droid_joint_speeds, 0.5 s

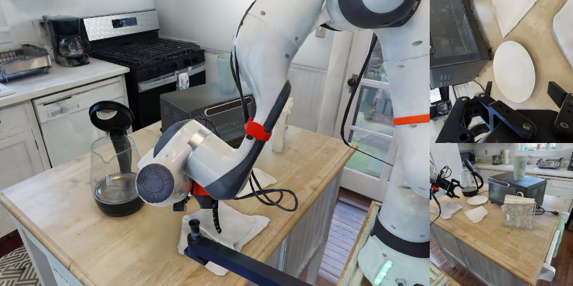R joints 6 23 30 -126 -74 109 53, 526 140 88, 44 -69 -58, -33 47 -82, 88. Camera 35 673 611, 51 -71 -48, -81 -59 0

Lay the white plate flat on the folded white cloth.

[-0.02, 0.02, 0.02, 0.01, -0.02, -0.01, 0.01, 0.01]
